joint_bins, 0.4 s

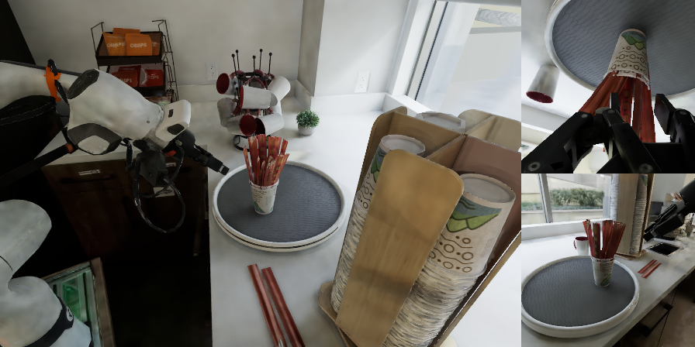R joints -37 -54 50 -159 67 152 -48, 471 52 240, 69 -4 -72, -12 98 -16, 35. Camera 251 -504 633, 43 70 -57, 85 -53 0

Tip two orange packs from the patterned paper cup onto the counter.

103 100 162 154 109 115 210 106
